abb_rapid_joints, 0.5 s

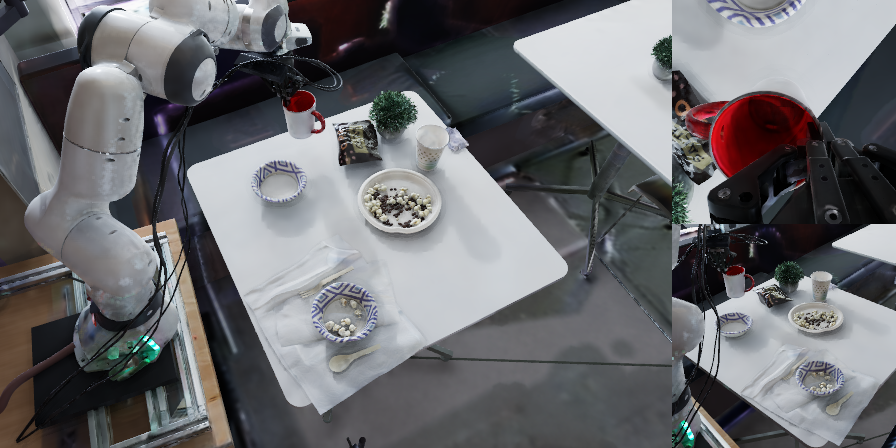R joints 34 32 13 -97 -15 127 15, 479 466 154, 5 -7 -100, -65 75 -9, 5. Camera 219 -604 1115, 21 54 -82, 93 -36 0
MoveAbsJ [34.4,32.1,13.0,-97.4,-15.3,127.1,15.1], vmax, fine, tool0;
g_MoveTo 5.4;

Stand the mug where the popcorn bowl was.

MoveAbsJ [27.2,21.1,13.5,-113.3,-12.3,133.3,7.4], vmax, fine, tool0;
g_MoveTo 0.0;
